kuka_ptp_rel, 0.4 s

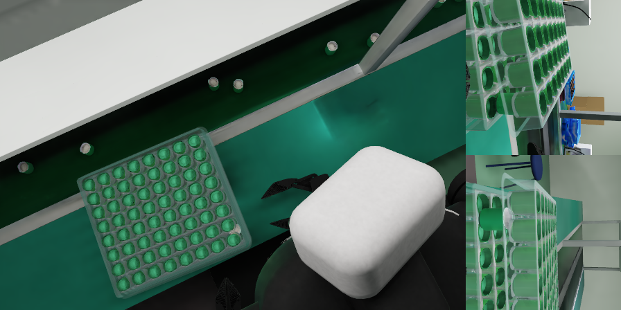R joints 33 -32 23 -114 -3 -19 48, 150 38 137, 13 98 -15, 99 -13 0, 59. L joints 72 8 1 -85 6 -72 -17, 41 202 131, 93 -33 -15, -33 -94 0, 0. Camera 167 125 1129, 14 -7 -99, -43 -90 0

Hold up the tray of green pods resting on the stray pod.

R: PTP_REL {A1 -0.76, A2 0.23, A3 0.92, A4 0.85, A5 0.37, A6 -0.63, A7 0.71}
R: GRIP(58.5)
L: PTP_REL {A1 -1.29, A2 2.88, A3 -2.77, A4 1.74, A5 -4.01, A6 -1.01, A7 8.11}
